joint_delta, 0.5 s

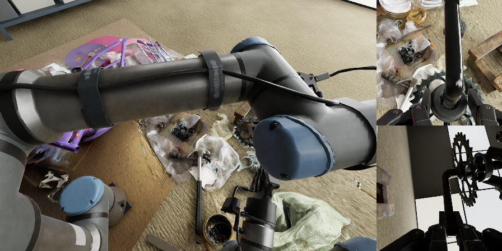R joints -23 -119 -146 94 52 -92, 445 -28 295, 88 46 13, -7 -15 99, 13. L joints -121 -97 -84 -91 128 -98, 476 50 381, 30 54 -79, 90 -43 5, 47. Camera 135 -7 779, 40 39 -83, 71 -71 1

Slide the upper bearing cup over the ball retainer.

R500500500500500500488 L499497479524500499461
